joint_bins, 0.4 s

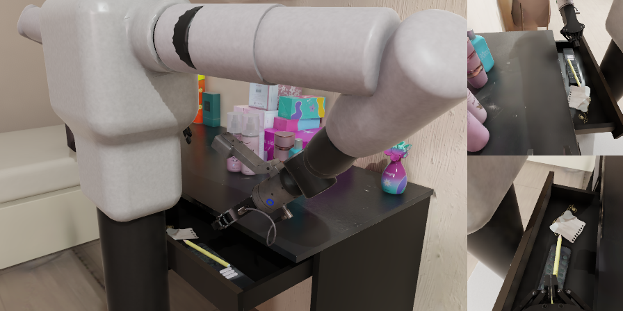R joints 79 80 -130 -128 26 -6 33, 136 -86 25, -19 74 -64, 97 25 0, 0. L joints -31 96 58 -103 -46 -16 -67, 273 275 107, -3 -74 -67, -100 4 0, 43. Camera -311 -697 411, 60 74 -30, 78 -63 0

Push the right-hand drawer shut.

125 168 121 134 111 96 145 0 128 128 128 128 128 128 128 160
